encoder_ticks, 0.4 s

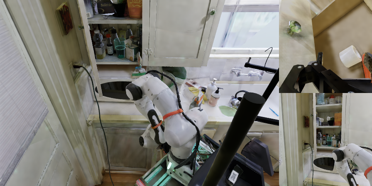R joints 0 64 -8 -135 -85 132 71, 150 -222 -192, -35 -80 -50, -46 61 -65, 74. Camera -235 494 940, 60 -51 -62, -65 -76 0
2051,2780,1952,510,1085,3552,2853,74

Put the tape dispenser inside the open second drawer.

2017,2393,1971,263,1189,3563,2522,74
